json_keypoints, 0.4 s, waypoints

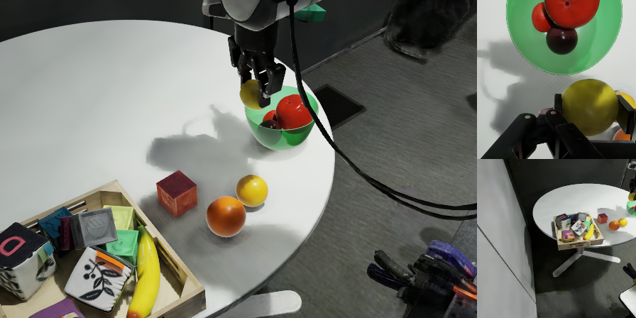R 608 -225 166, 0 -2 -100, -94 34 -1, 55. Camera 121 525 824, 42 -60 -68, -82 -57 0
{"arm": {"points": [607.7, -222.8, 286.2, 643.1, -237.6, 166.4, 572.3, -211.7, 166.0]}}

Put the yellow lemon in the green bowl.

{"arm": {"points": [613.7, -276.2, 254.0, 630.2, -282.1, 133.9, 596.6, -270.3, 134.0]}}
